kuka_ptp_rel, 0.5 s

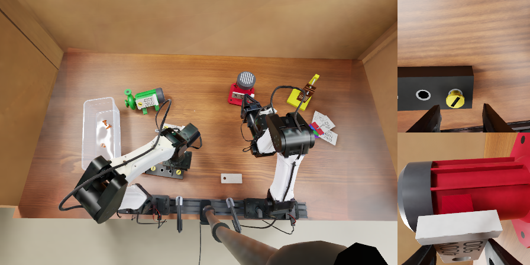R joints 10 125 32 88 -5 91, 448 -156 96, 96 26 -9, -10 2 -99, 40. L joints -40 82 45 -57 3 -34, 146 115 70, -10 -1 -100, -9 -100 2, 32. Camera -37 23 930, 36 2 -93, 4 -100 -1

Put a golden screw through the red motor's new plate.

R: GRIP(29.3)
L: PTP_REL {A1 -0.03, A2 0.11, A3 -0.02, A4 0.09, A5 -0.04, A6 -0.08}
L: GRIP(31.8)
